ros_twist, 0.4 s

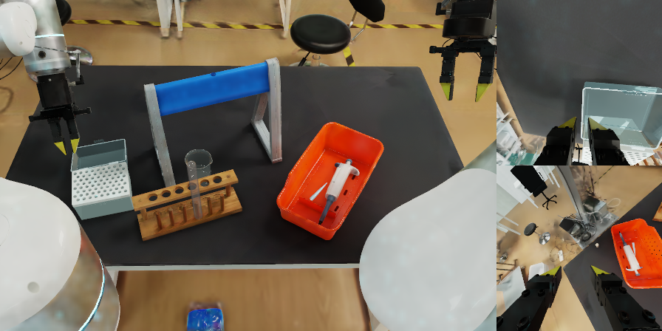R 655 -413 323, -61 1 -79, 53 74 -41, 46. L 754 434 68, -57 -13 -81, 25 -97 -3, 14. Camera 58 23 856, 63 -3 -78, -3 -100 2

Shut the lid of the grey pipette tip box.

right_twist: {linear: {x: 0.000, y: 0.000, z: 0.000}, angular: {x: 0.00, y: 0.00, z: 0.00}}
right_gripper: {position: 0.046}
left_twist: {linear: {x: 0.001, y: -0.001, z: -0.020}, angular: {x: -0.01, y: 0.00, z: 0.00}}
left_gripper: {position: 0.014}
